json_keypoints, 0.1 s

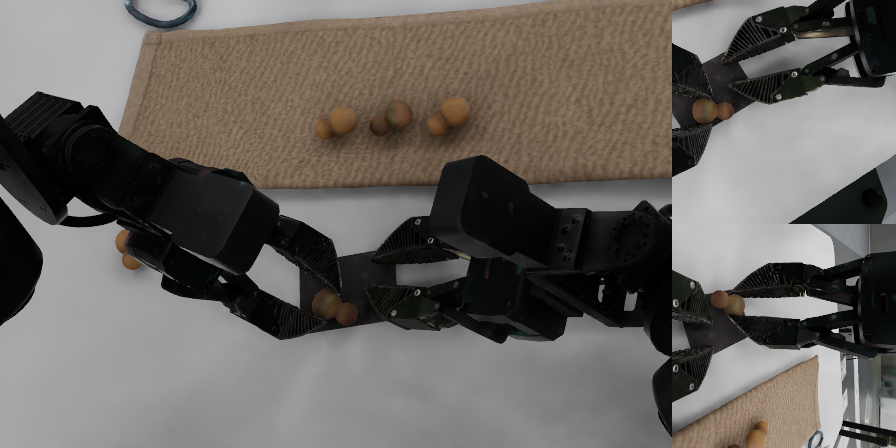R 396 89 10, 13 90 -41, 99 -14 0, 20. L 371 133 21, -9 -29 -95, -93 37 -3, 23. Camera 149 -211 710, 35 41 -84, 14 -91 -39
{"right": {"points": [380.2, -19.4, 58.7, 376.3, 91.9, 10.0, 415.5, 86.3, 10.0]}, "left": {"points": [380.7, 167.4, 135.8, 350.7, 140.4, 20.8, 390.3, 124.7, 22.1]}}

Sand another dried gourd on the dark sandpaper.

{"right": {"points": [376.9, -22.0, 51.9, 372.8, 88.5, 1.4, 411.4, 82.9, 1.1]}, "left": {"points": [385.8, 168.9, 131.8, 362.8, 138.5, 17.6, 381.3, 131.0, 17.6]}}
